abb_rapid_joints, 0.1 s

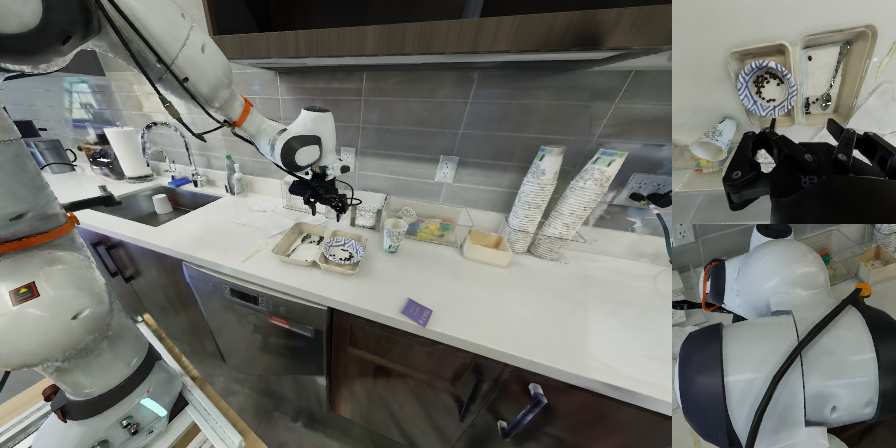R joints -4 2 -5 -127 9 140 -27, 578 -80 146, 22 6 -97, -18 98 1, 88. Camera 35 -461 492, 74 47 -49, 55 -84 3
MoveAbsJ [-4.0,1.5,-5.4,-127.2,9.4,140.5,-26.7], vmax, fine, tool0;
g_MoveTo 88.0;

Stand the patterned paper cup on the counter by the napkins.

MoveAbsJ [-6.3,2.2,-6.9,-128.5,17.5,147.0,-39.2], vmax, fine, tool0;
g_MoveTo 87.8;
